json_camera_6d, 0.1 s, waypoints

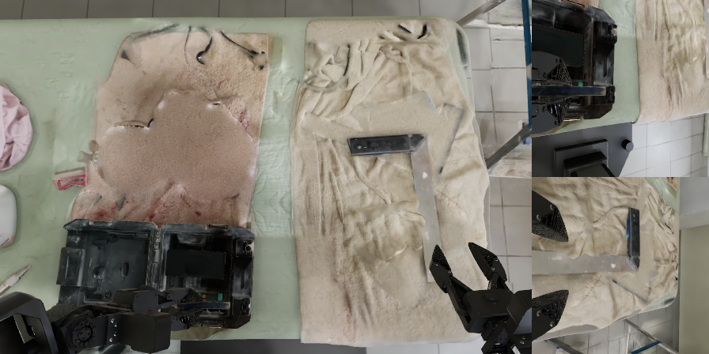R 369 137 744, -4 -64 77, 100 -7 -1, 62. L -130 243 717, 58 15 80, -2 98 -17, 12. Camera 853, -2 -17 -98
{"right": {"position": [0.369, 0.137, 0.744], "rotation": [-0.061, -0.763, -0.643, 0.997, -0.075, -0.006], "gripper": 0.062}, "left": {"position": [-0.130, 0.243, 0.717], "rotation": [0.813, -0.085, -0.576, -0.021, 0.984, -0.174], "gripper": 0.012}}

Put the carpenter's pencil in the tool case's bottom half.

{"right": {"position": [0.370, 0.137, 0.744], "rotation": [-0.059, -0.764, -0.642, 0.997, -0.071, -0.007], "gripper": 0.062}, "left": {"position": [-0.140, 0.249, 0.718], "rotation": [0.816, -0.076, -0.572, -0.028, 0.985, -0.171], "gripper": 0.000}}
